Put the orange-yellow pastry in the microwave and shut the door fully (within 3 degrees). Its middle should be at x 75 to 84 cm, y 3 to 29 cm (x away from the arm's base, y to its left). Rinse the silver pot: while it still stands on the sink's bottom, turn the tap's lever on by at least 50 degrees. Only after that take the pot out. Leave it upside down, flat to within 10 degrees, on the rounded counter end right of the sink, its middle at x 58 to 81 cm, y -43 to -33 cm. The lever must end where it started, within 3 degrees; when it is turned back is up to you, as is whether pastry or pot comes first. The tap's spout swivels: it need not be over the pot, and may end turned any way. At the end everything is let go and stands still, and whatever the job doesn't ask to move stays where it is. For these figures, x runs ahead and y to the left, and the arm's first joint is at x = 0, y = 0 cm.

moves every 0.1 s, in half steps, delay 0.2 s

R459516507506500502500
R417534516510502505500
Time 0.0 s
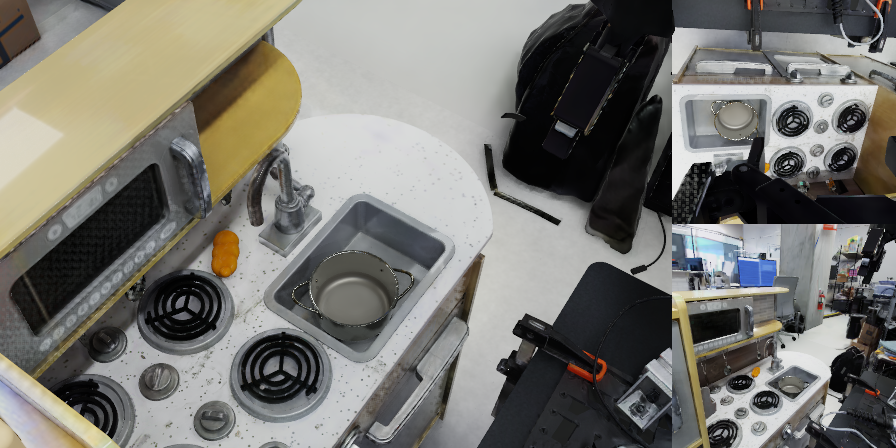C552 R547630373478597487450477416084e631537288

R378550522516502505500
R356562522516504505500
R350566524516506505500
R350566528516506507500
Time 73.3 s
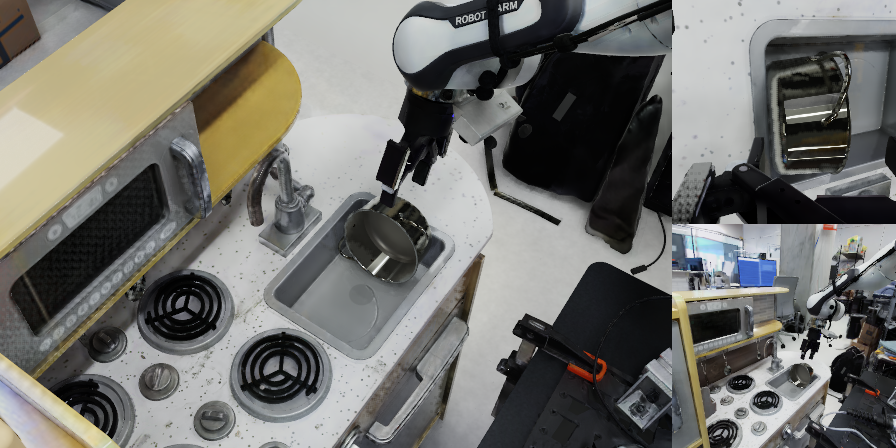C552 R523733439480593470443464426084e590607373

R483540507
R483532509
R483532511506500502500
R485534511506500502500
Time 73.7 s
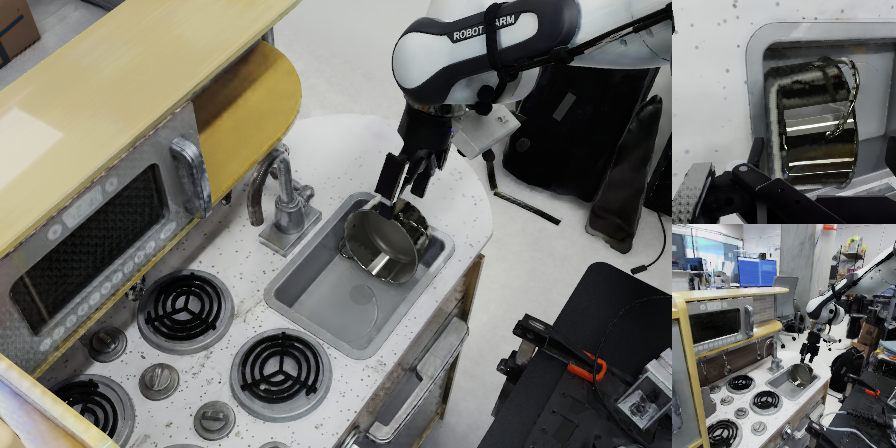C552 R522737437479593469443463427084e589610373

R485536511
R485538509
R485534511
R485528513
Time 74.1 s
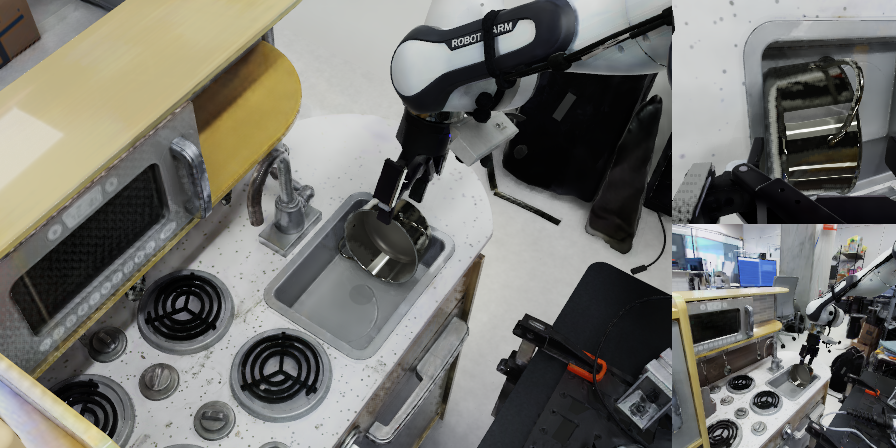C552 R522739437479593470443463427084e589611373

R487524515
R487520517
R487520517
R489518517
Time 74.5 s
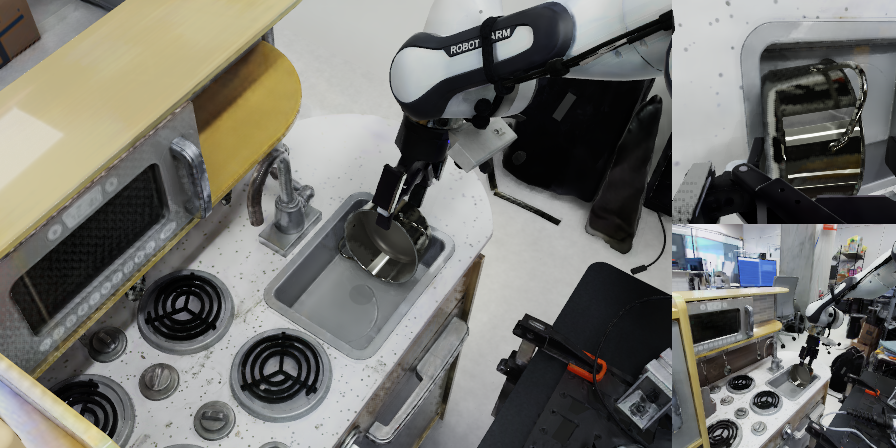C552 R521741436478593470443463427084e589612373

R493514514
R497508512
R501502508
R504496504
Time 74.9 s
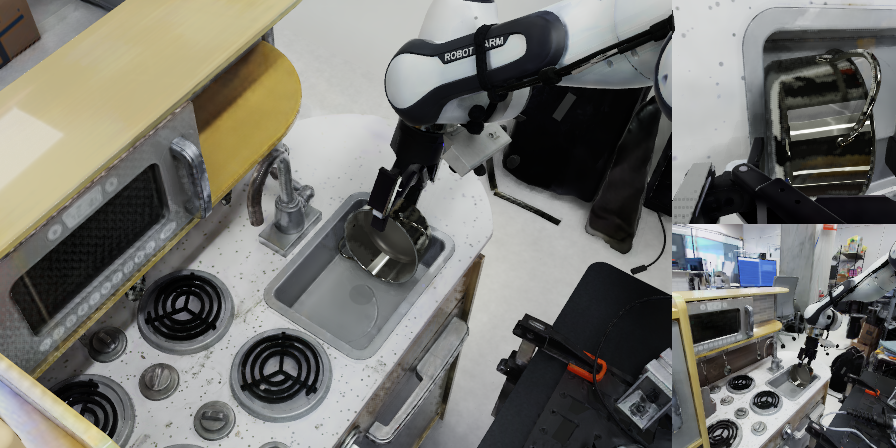C552 R520743437478593471443464426084e588614373

R504496502
R502496498
R502496496
R502496494
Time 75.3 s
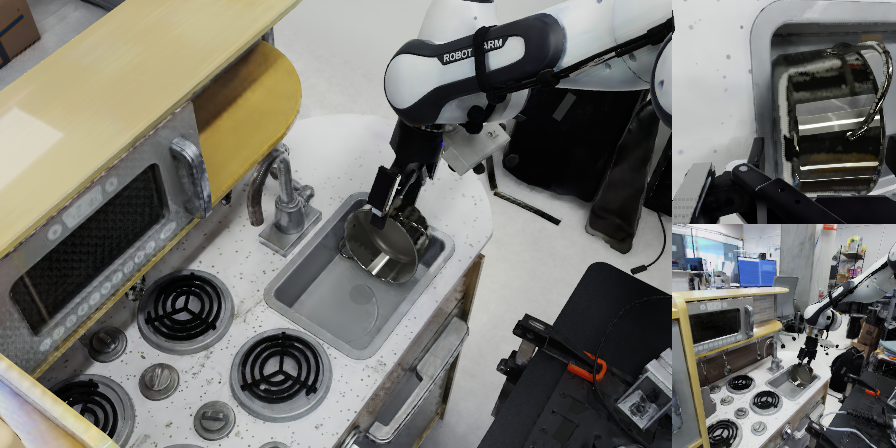C552 R520743439478593472443464426084e587616373

R500496494
R500496494
R500496494
R500496494
R500496494
R500496494
R500496494
R502496494
R502496496
R504496496
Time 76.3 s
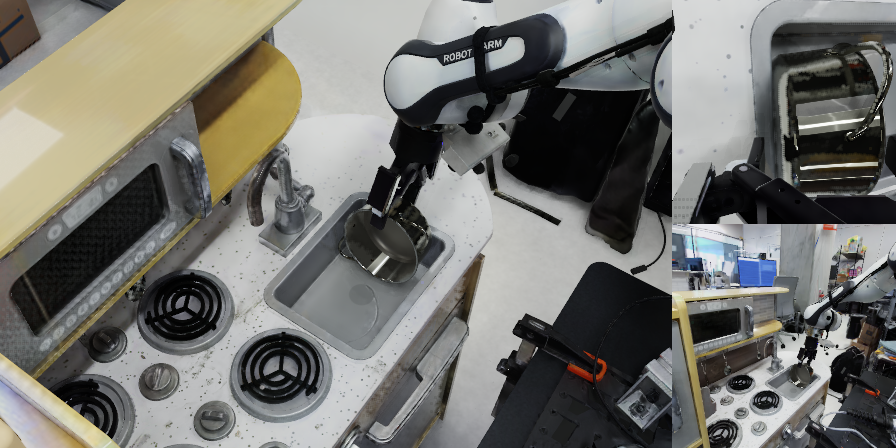C552 R520743439478593472444465425084e587616373

R504496498
R504496498
R504496500
hold
hold
